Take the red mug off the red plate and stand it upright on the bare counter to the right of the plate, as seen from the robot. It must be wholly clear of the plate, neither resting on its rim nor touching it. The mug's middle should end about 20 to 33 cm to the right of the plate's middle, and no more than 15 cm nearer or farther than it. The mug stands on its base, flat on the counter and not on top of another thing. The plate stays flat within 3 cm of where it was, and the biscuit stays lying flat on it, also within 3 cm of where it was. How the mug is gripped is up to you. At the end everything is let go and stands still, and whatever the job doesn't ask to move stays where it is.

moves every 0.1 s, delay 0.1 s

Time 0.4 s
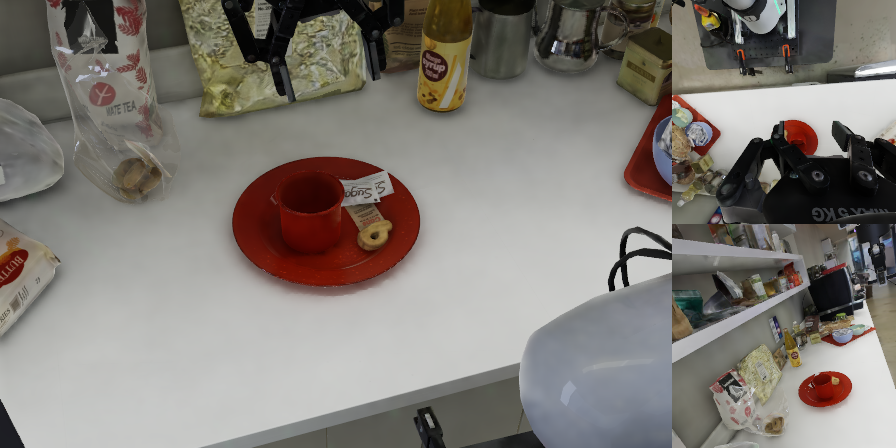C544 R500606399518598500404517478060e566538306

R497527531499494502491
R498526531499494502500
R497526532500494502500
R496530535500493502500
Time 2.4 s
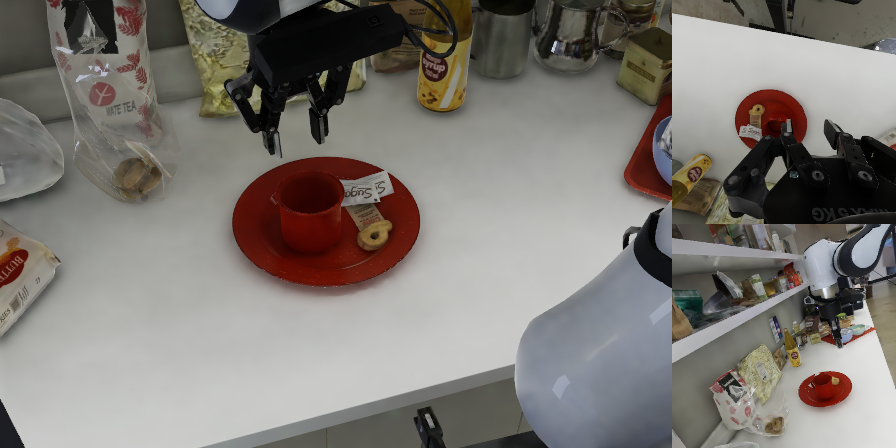C544 R491652437506600500412505453046e551533351

R494527532500494502500
R494530532500494502500
R493531533500493502500
R492535535500492502500
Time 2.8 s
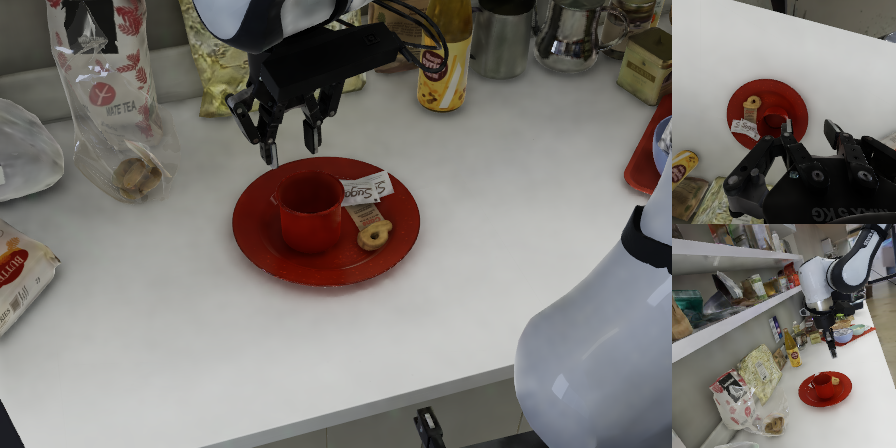C544 R489661444503600500414503449046e548536361

R494528530500494502500
R494531530499495502500
R494534530500495501500
R494536531500495501500
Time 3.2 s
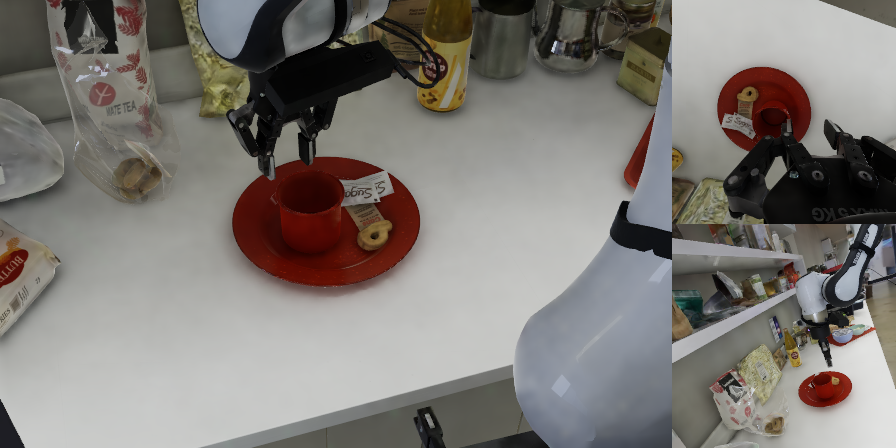C544 R487671450501600499417501445046e546540372

R494531527500496501500
R495530524500497501500
R497526521
R498523518
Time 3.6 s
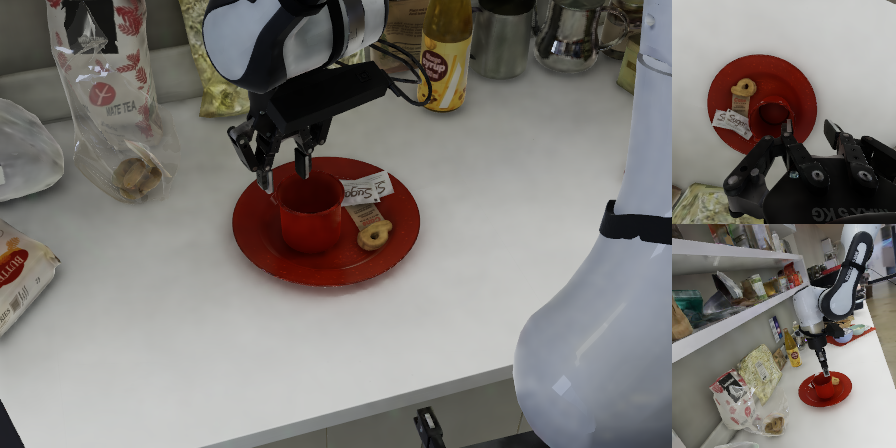C544 R486681455500600499418499443046e543545381

R498519516
R498516514
R499512513
R499510512
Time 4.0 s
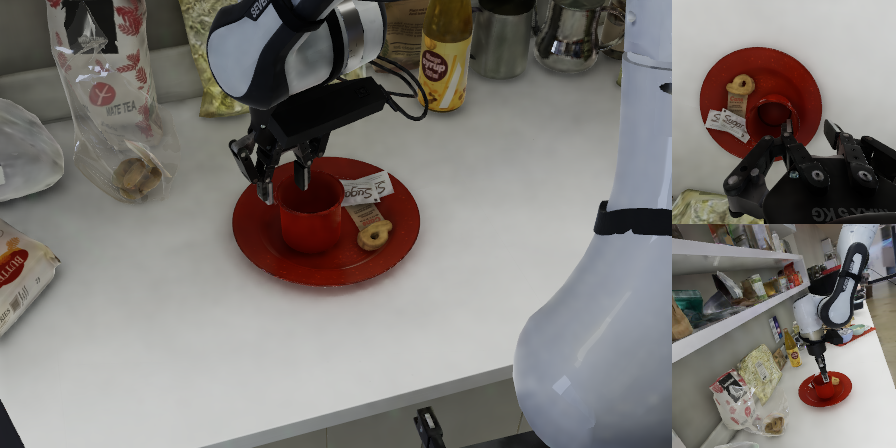C544 R485687457499600498418498443046e542549385

R499509512
R499509512
R499509512
R499507511
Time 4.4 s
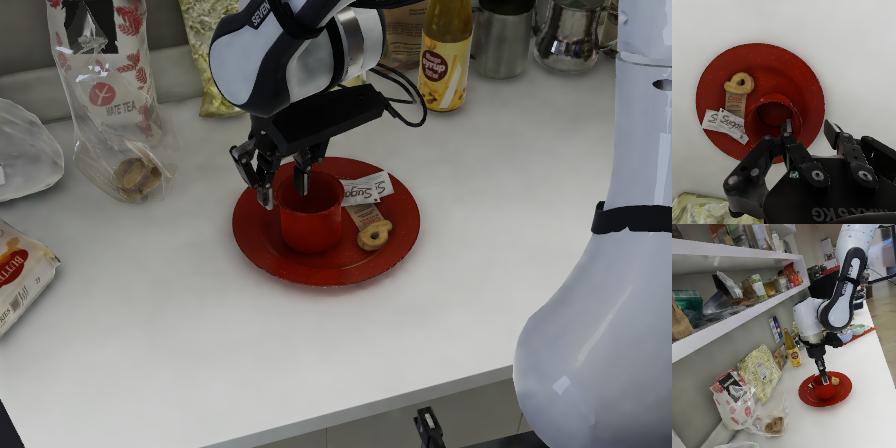C544 R485690458499600498418498442046e542551388

R499504510
R499502509
R499500508
R500500508
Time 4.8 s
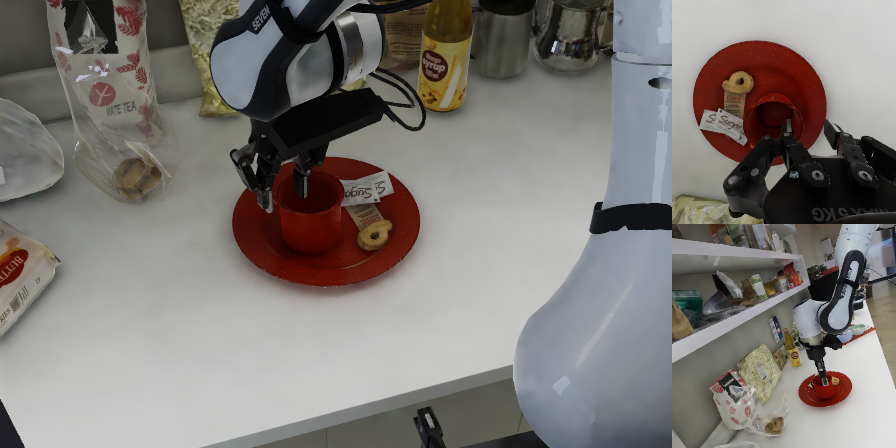C544 R485692459499600498418498442046e541552389

R500500507
R500500504
R500501502
hold
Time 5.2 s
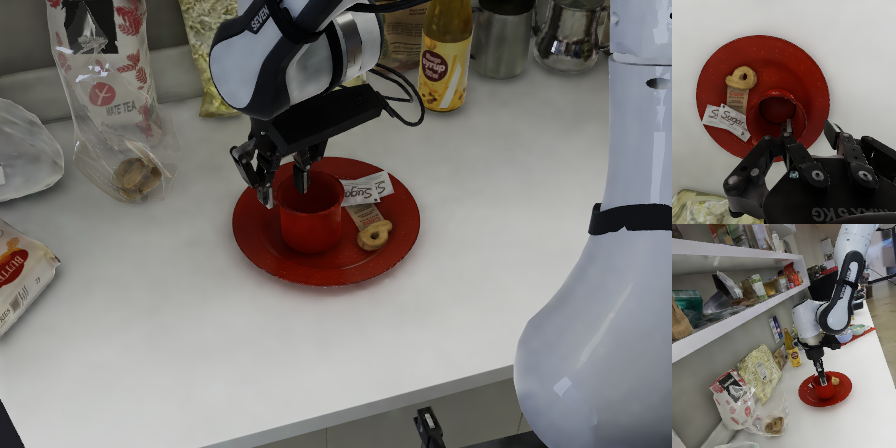C544 R485691461500600499419500441046e541552389

hold
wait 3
R500508502
R500518505
R500527504
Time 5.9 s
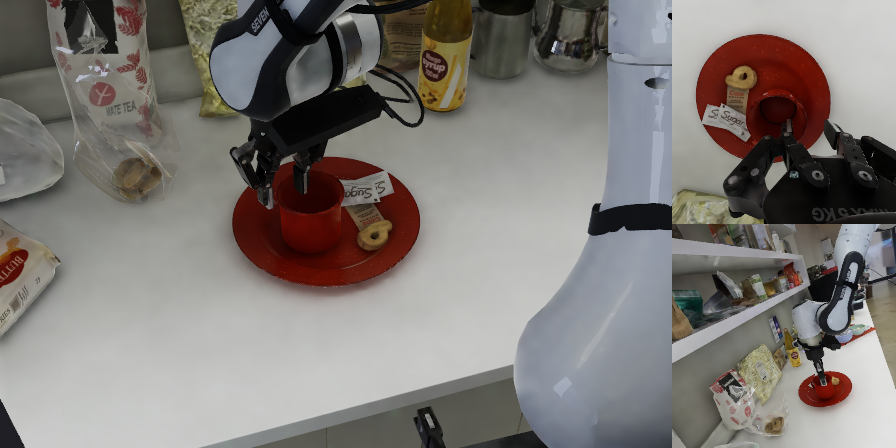C544 R485692461500600500419500441046e541553390

R500533504
R499530502
R498524502
R498516502
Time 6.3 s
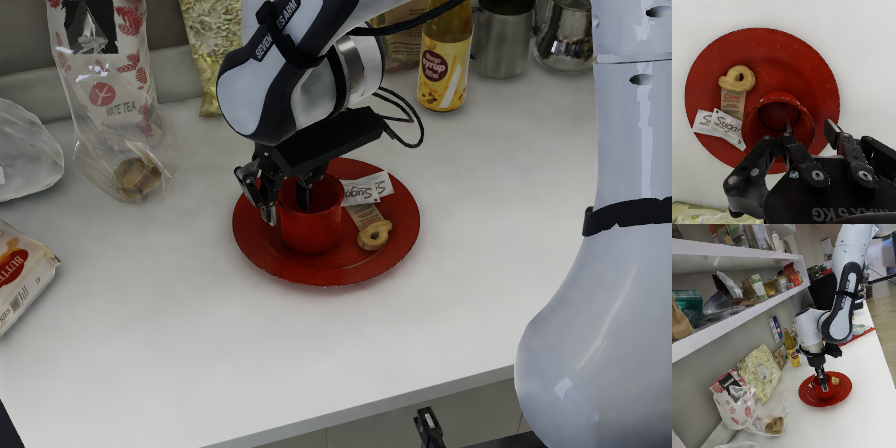C544 R486701462500600499419500441046e539557394

R498510502
R498505502
R499503502
R499501501501500500460
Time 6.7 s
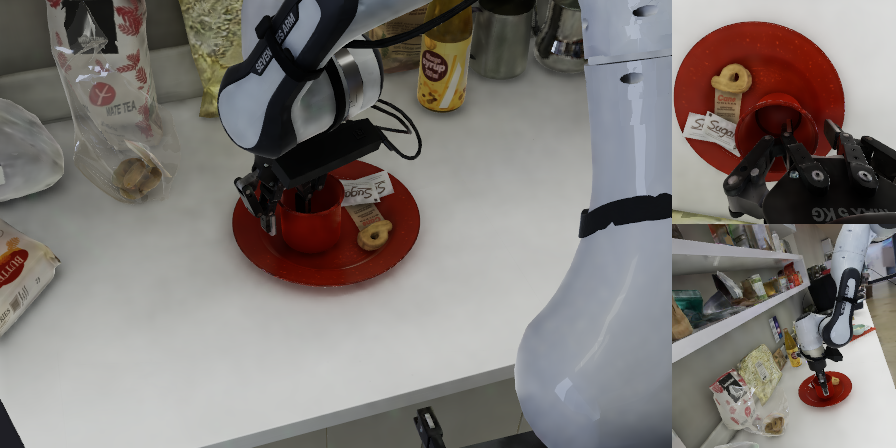C544 R485705462500600499419500441046e538560396

R500500501501500500460
R500500500500500500460
R500500500500500500467
R500500500500500500477
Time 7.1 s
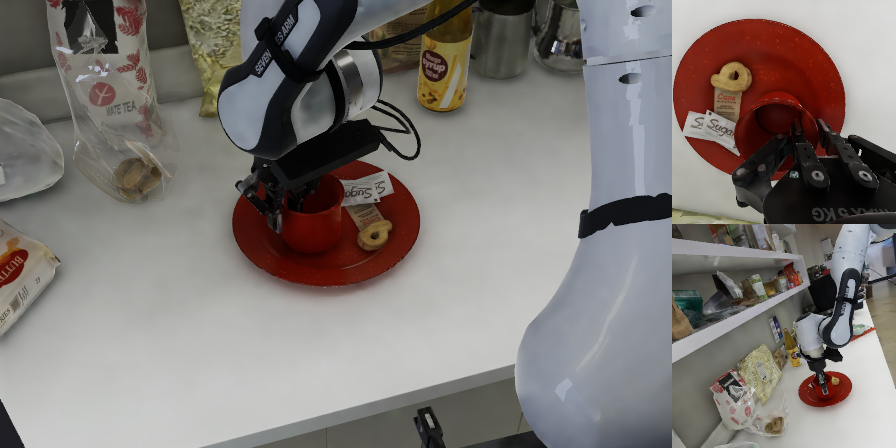C544 R485705462500600500419500441019e538560396

R500500500500500500487
R501501499500500500492
R501501498499500500493
R501501498499500500493
R501501498
R501501498
R501501498
R501501498
R501489497
R502477495
R505457496
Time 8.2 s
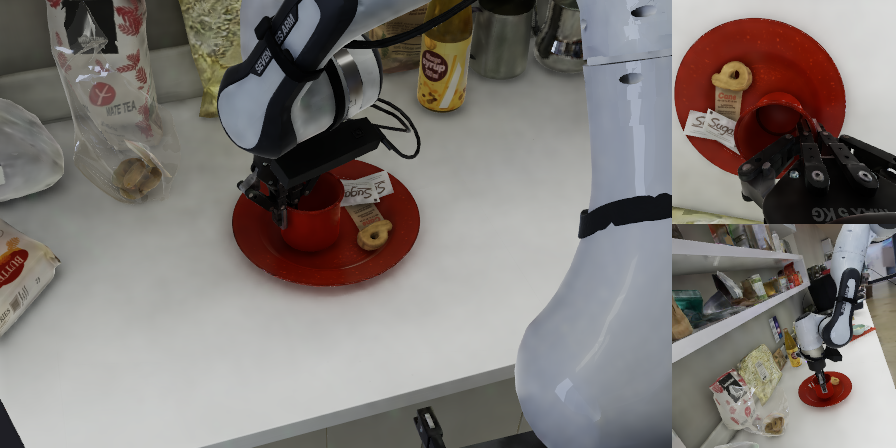C544 R485704462500600500419500441008e538559395

R507437497
R506442497
R506454495
R505472491
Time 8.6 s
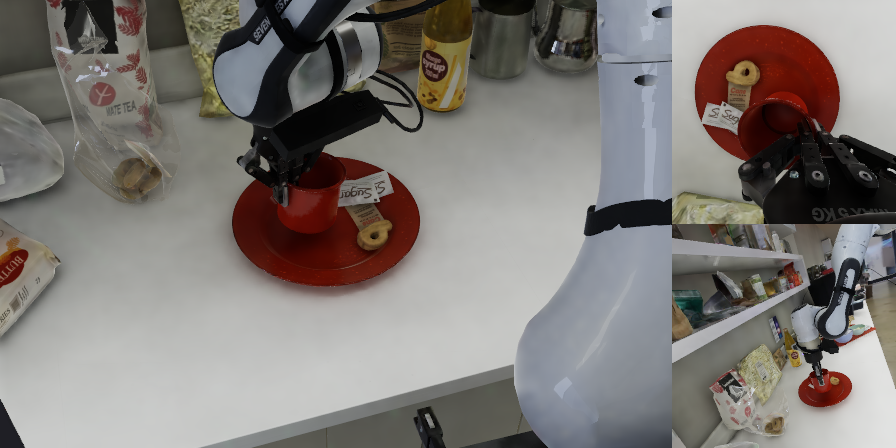C544 R486694464501600500418501442007e540555392

R504485489
R503489490
R502489492
R501488494
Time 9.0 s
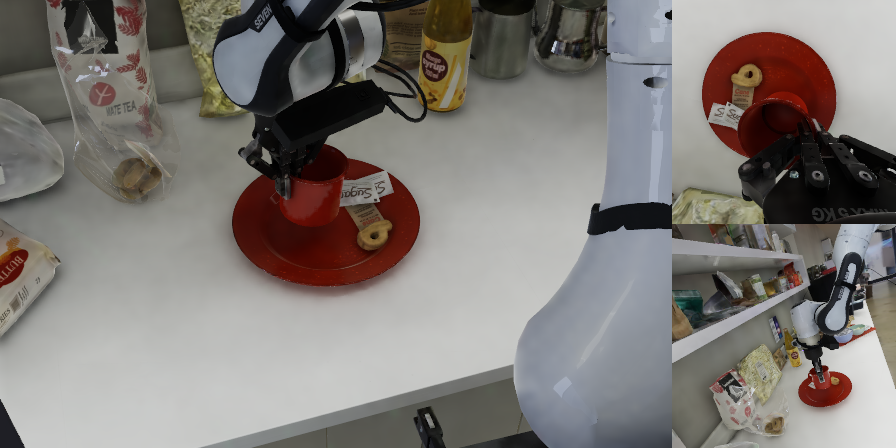C544 R486692463501600500419500442007e541553390

R501489496
R501492497
R501497499
R500500500
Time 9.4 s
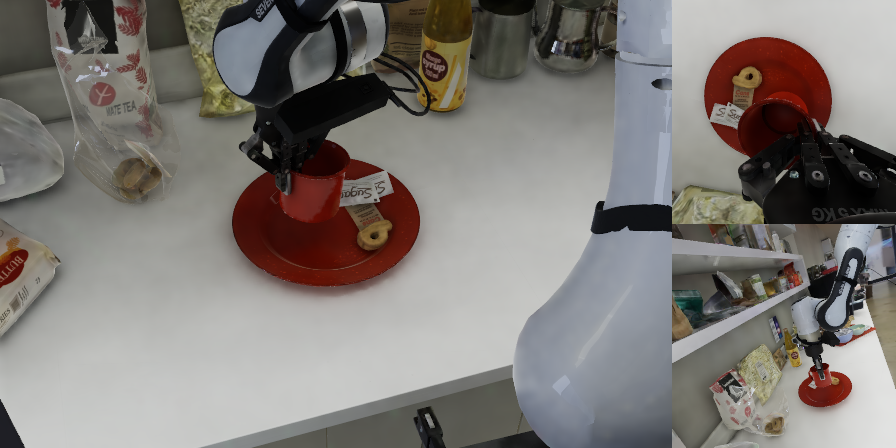C544 R487688462500600499419500441007e542551388

R500502501
R499503501
R499502502
R499502502
R499502502
R499502502
R498502502
R498502502
R498502502
R498502502
R498502502
R498501502
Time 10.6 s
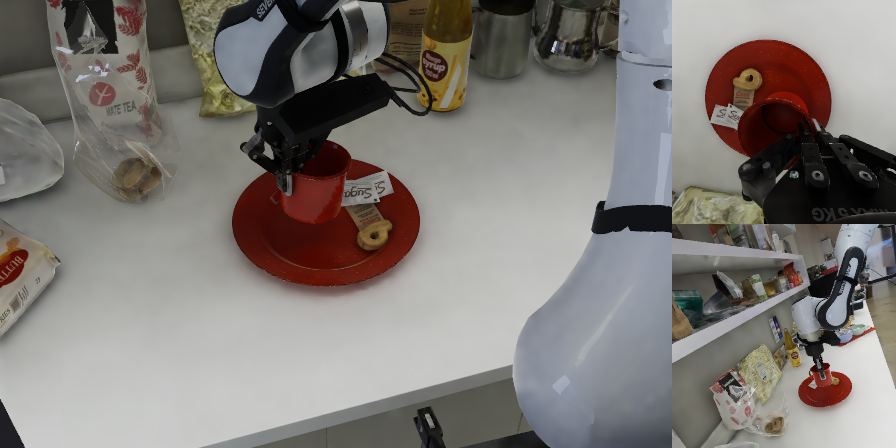C544 R487688461500600499419500441007e542550387

R498501503
R498500503
R499500502
hold
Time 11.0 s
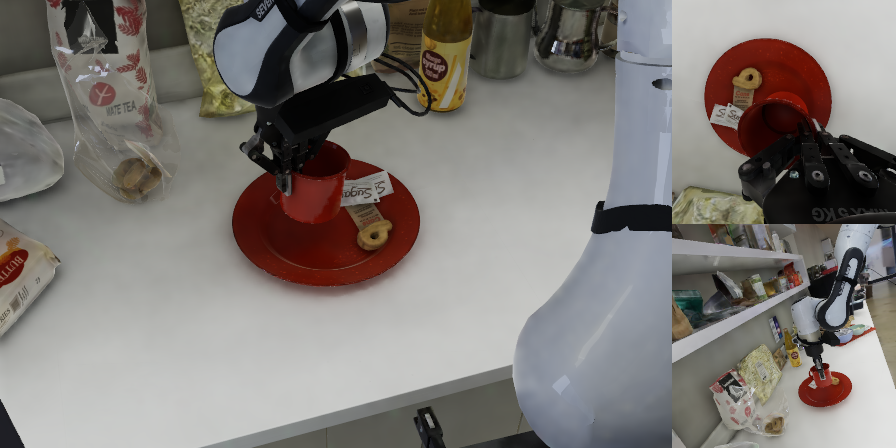C544 R487689462500600499419499442007e542551388

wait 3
R512498504501500499493
R524497507
R538495511502499498493
R548494513502499498493
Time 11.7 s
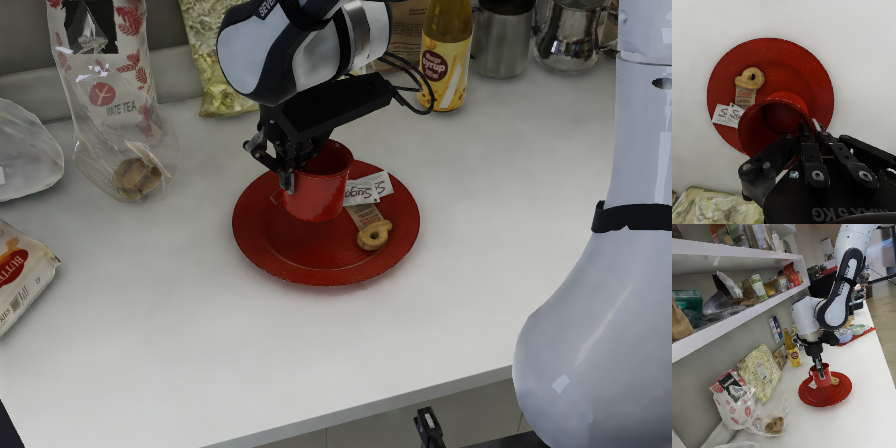C544 R489689463500600499419500442007e543551388

R550492512503499497493
R551491509503500497493
R551490507503499497493
R549490505503499497493
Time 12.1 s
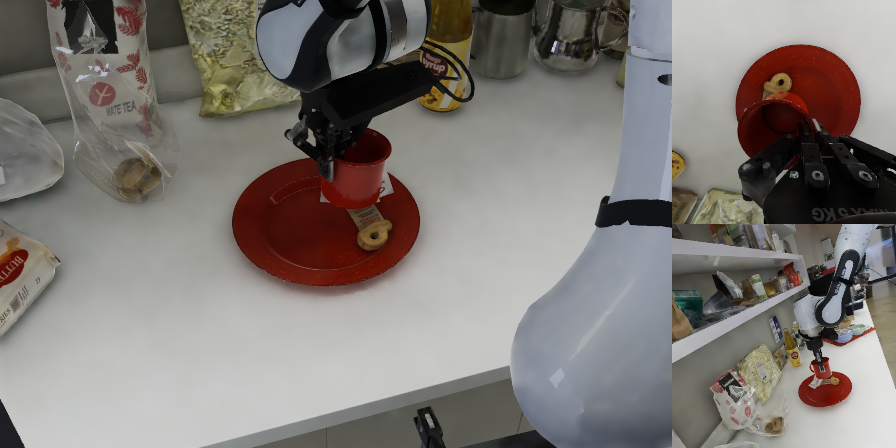C544 R502689469501600500418501442007e547550389

R550491506504499497493
R551492506504499496493
R549492505504498496493
R550493506504498496493
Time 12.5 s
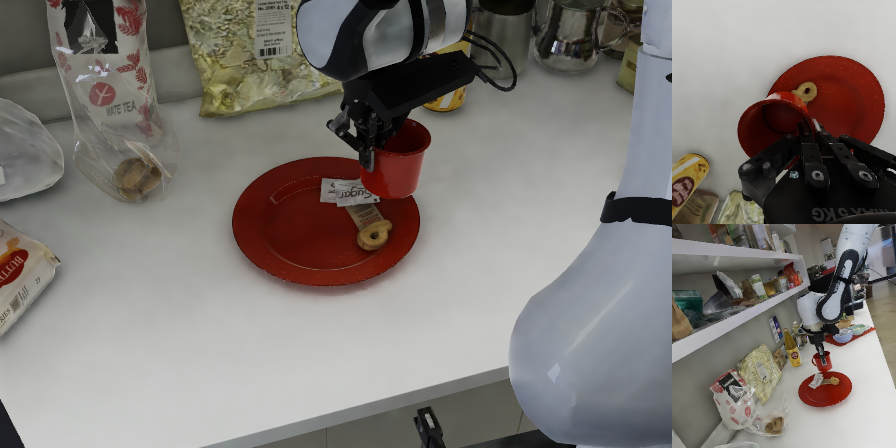C544 R515688473503600501418503442007e551549388

R551494506504498496493
R549495506504499497493
R549497506503499497493
R550498506503498496493
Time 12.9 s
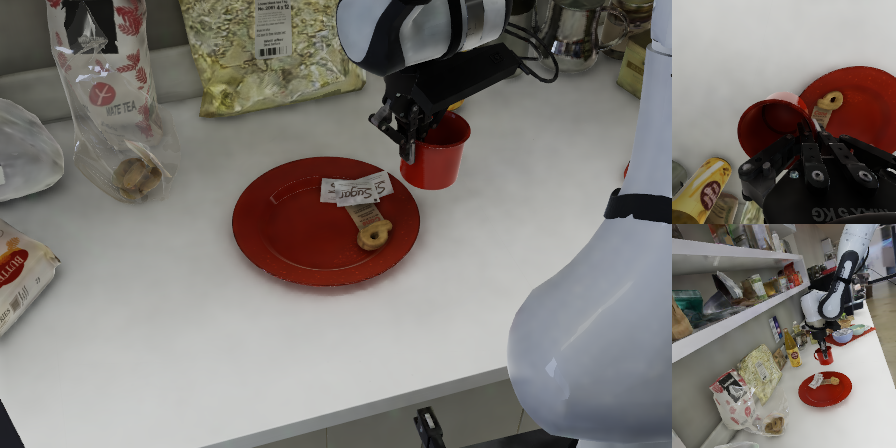C544 R529688477505600502418505443007e554549388

R547499506503498496493
R546505507504498496493
R545511508504498497493
R542515507503498497493
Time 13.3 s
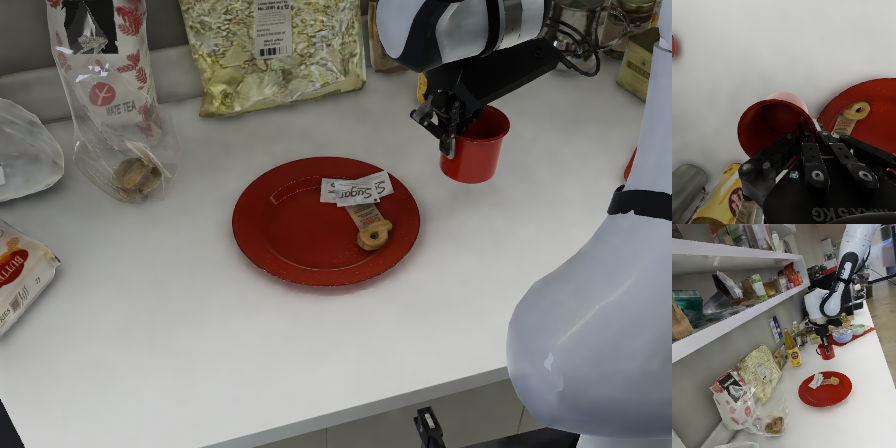C544 R542688480507600504419508442007e558549389

R535523506503498497493
R526526505502499498493
R518526504502498498493
R511524504
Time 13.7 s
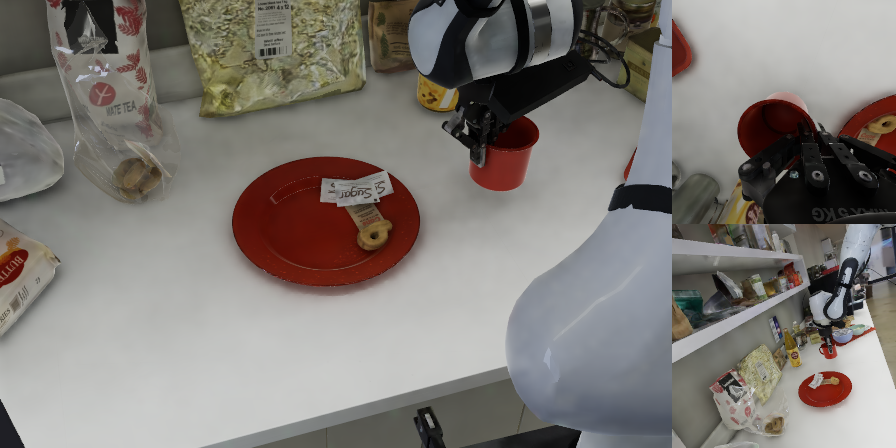C544 R552694481509599505419510443007e560552392

R508520505502498498493
R506516505
R506512505
R505510505
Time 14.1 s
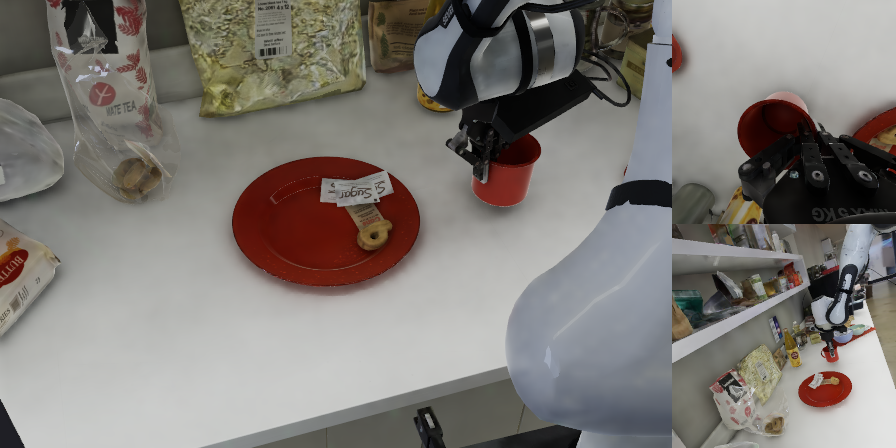C544 R553701481509599505419510442007e561555396

R505509504
R504510504
R504509504
R504508504
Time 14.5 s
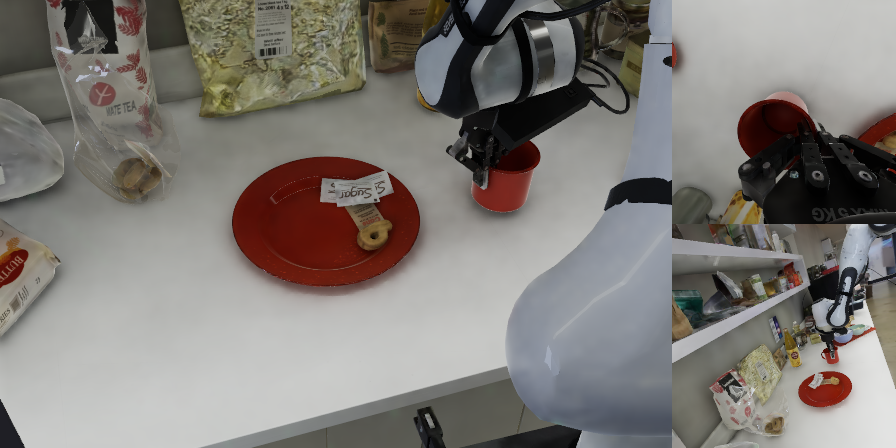C544 R554703481508600505419510442007e561557397

R504506504
R503503503
R503502503
R503502502
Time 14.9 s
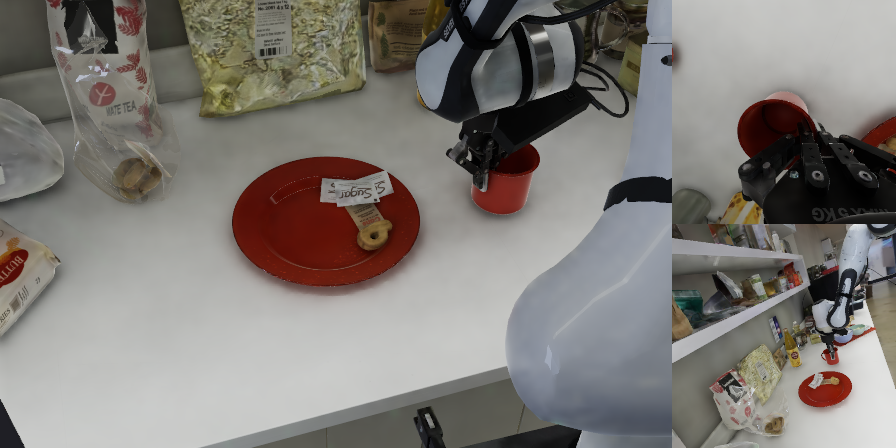C544 R554705482508600505420510442007e561558398

R503502502
R503502502
R503502501
R502502500
R501501500
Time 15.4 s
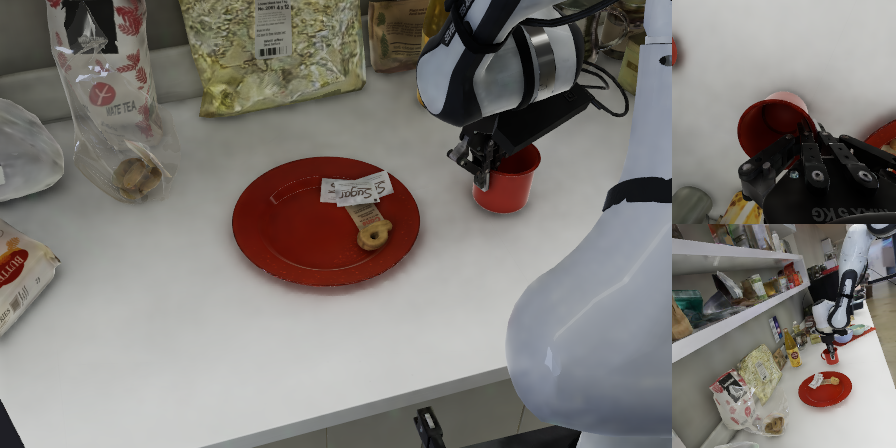C544 R554705482510599507420512441007e560558398

hold
hold
hold
R500501499500500501539
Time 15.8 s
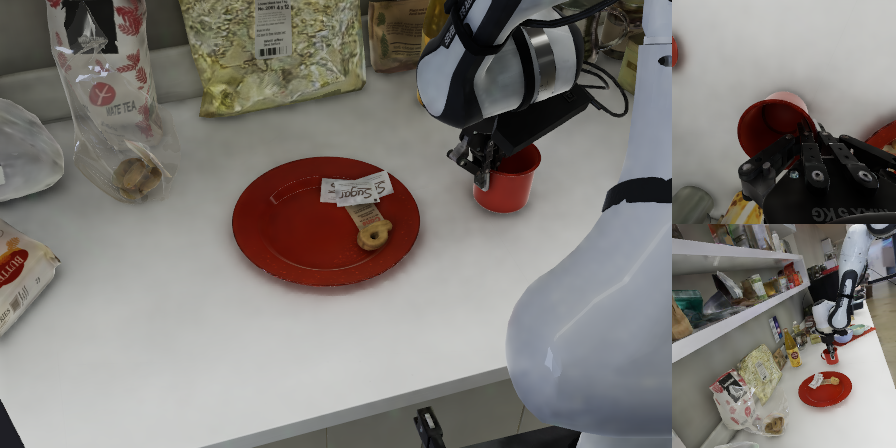C544 R554705483510599507420513441007e560558399

R500501499500500501539
R500501499500500500537
R500500499500500500527
R500499499500500500518
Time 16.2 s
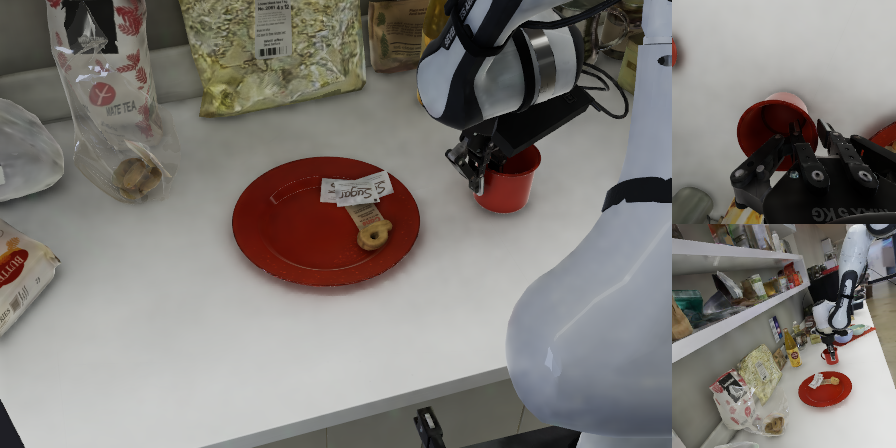C544 R554706482510599507420512442032e560558399

R500498499500500500509
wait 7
R500488499
R500478499
R500461499
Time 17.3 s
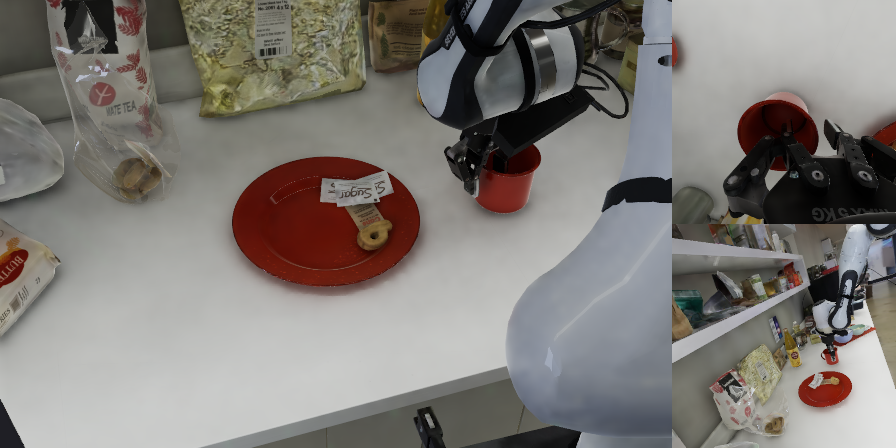C544 R555705483510599508420513442046e560557398

R500448496
R499435492
R498427490497500501500
R498445488497499502500
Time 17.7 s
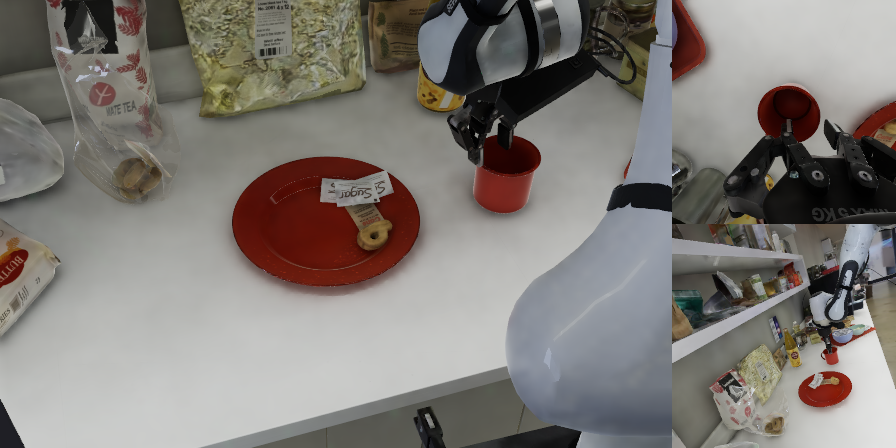C544 R555691485512599510420515443046e560552392

R498467487497499502500
R498488486496499502500
R497501487496499502500
R496504490496499503500
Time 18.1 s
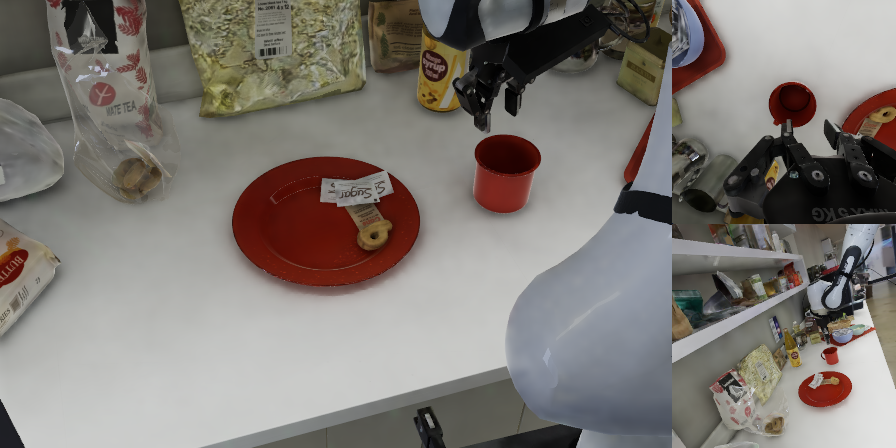C544 R556679485512599510419516443046e561546385

R496503492496499503500
R497501495497499502500
R498499498
R499499500
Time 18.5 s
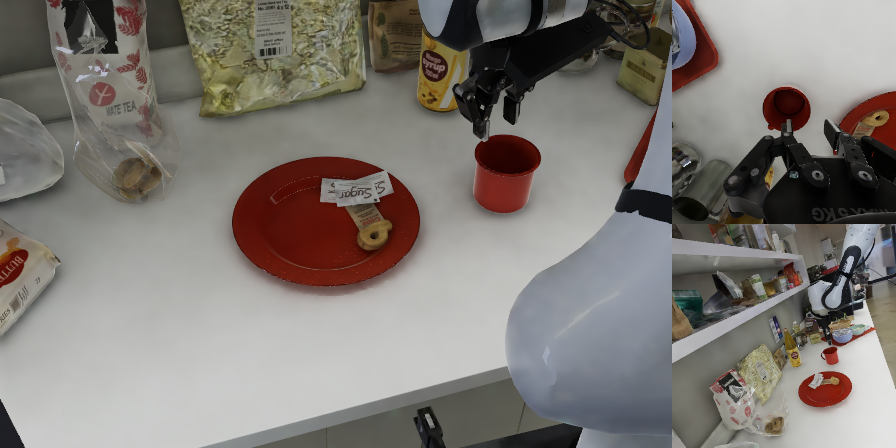C544 R555680482510599507420512442046e561546385

R499498501
R500498502
R500498502
R500498502
R500498502
hold
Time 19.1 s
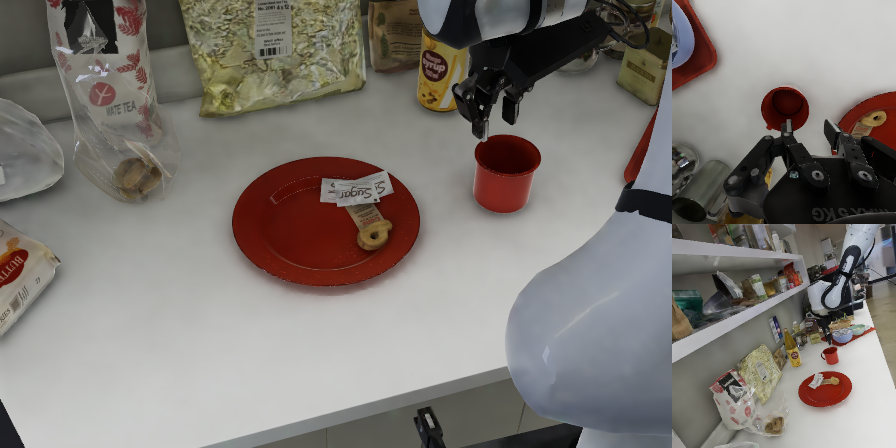C544 R554680482510599507420512441046e561546385

hold
hold
hold
hold
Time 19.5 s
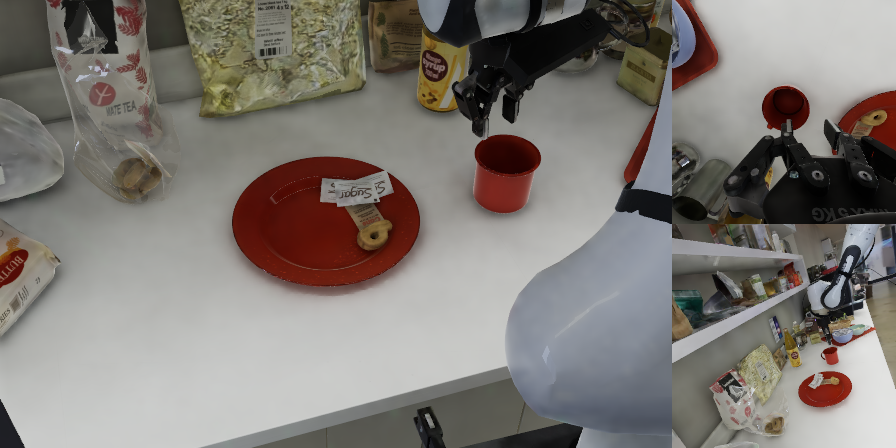C544 R554680482510599507420512442046e561546385

hold
hold
hold
hold
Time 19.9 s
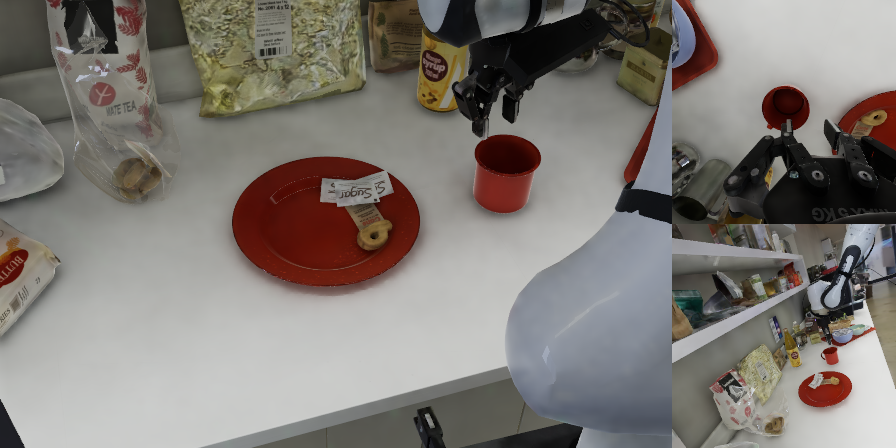C544 R554680482510599507420512442046e561546385

hold
hold
hold
hold
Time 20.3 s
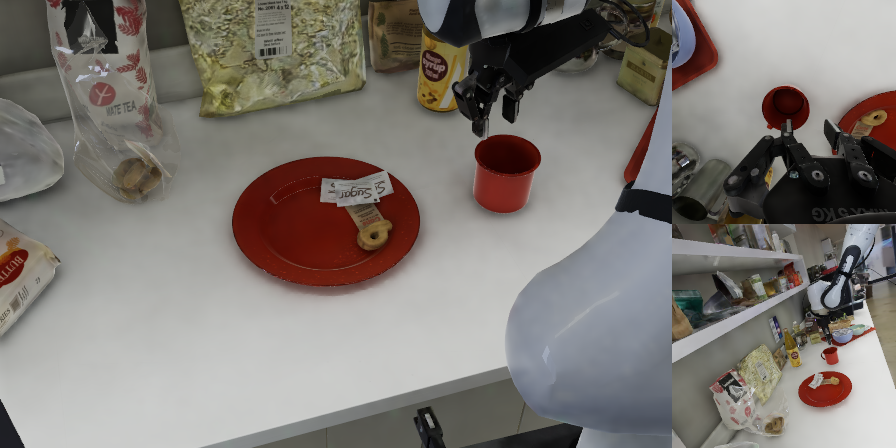C544 R554680482510599507420512442046e561546385

hold
hold
hold
hold
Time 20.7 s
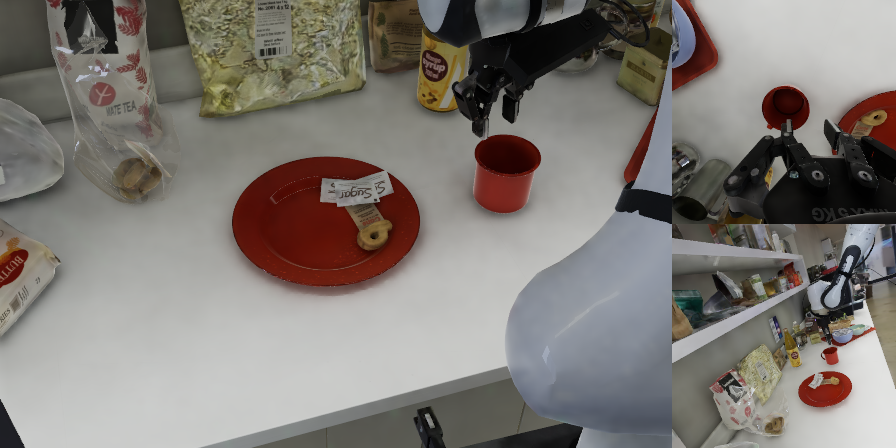C544 R554680482510599507420512442046e561546385

done
